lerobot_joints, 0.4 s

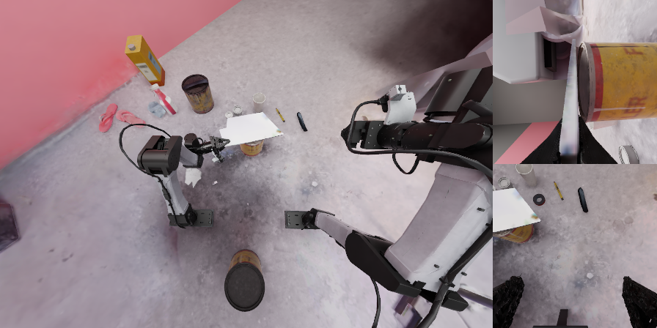R joints -13 78 110 -90 -6 -12, 270 -323 541, 54 -1 -84, 0 -100 1, 93. L joints -1 131 43 72 67 105, 392 118 229, 36 -93 -10, -3 9 -100, 10. Camera 64 0 907, 29 2 -96, 2 -100 -2
{"right_j1.pos": -13.5, "right_j2.pos": 78.4, "right_j3.pos": 110.3, "right_j4.pos": -89.6, "right_j5.pos": -6.2, "right_j6.pos": -12.1, "right_grip.pos": 99, "left_j1.pos": -0.5, "left_j2.pos": 130.8, "left_j3.pos": 42.9, "left_j4.pos": 71.6, "left_j5.pos": 67.2, "left_j6.pos": 105.4, "left_grip.pos": 10}

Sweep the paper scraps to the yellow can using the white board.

{"right_j1.pos": -13.5, "right_j2.pos": 78.4, "right_j3.pos": 110.3, "right_j4.pos": -89.6, "right_j5.pos": -6.2, "right_j6.pos": -12.1, "right_grip.pos": 100, "left_j1.pos": -0.6, "left_j2.pos": 131.6, "left_j3.pos": 43.0, "left_j4.pos": 72.4, "left_j5.pos": 67.2, "left_j6.pos": 105.4, "left_grip.pos": 53}
